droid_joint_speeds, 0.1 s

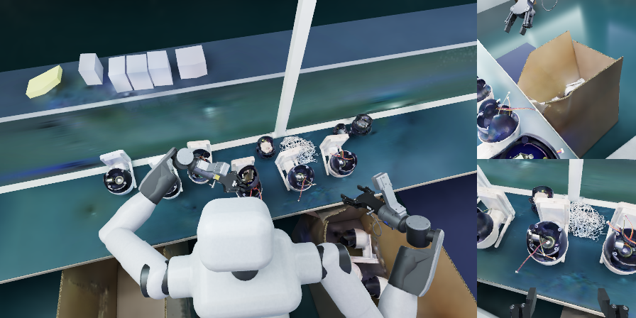R joints -53 29 79 -126 33 43 68, 259 -428 290, 76 32 -57, 37 -93 -2, 70. L joints -50 41 54 -101 -26 10 -73, 337 -29 255, -25 -80 -55, -87 44 -24, 9. Camera -131 18 1223, 53 -4 -85, -9 -100 -1

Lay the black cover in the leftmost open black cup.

[0.00, 0.00, 0.00, 0.00, 0.00, 0.00, 0.00, 0.00, -0.77, -0.23, 0.80, 0.24, 0.11, -0.37, -0.03, 1.00]
